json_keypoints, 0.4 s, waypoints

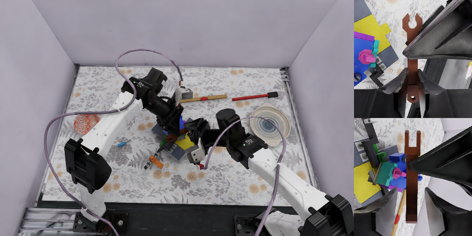R 306 -18 203, 19 86 -47, 47 34 81, 41. L 302 18 207, -18 -73 -66, -75 -33 58, 14. Camera -5 10 909, 46 2 -89, 2 -100 0
{"right": {"points": [283.2, -121.3, 260.1, 291.3, -28.5, 178.4, 320.2, -7.4, 228.4]}, "left": {"points": [324.5, 104.9, 286.7, 289.7, 12.0, 217.1, 314.9, 23.3, 197.6]}}

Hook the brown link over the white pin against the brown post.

{"right": {"points": [285.9, -119.2, 260.7, 295.6, -26.6, 179.0, 325.0, -6.1, 228.8]}, "left": {"points": [324.5, 104.9, 286.8, 294.8, 14.3, 213.1, 309.8, 21.0, 201.6]}}
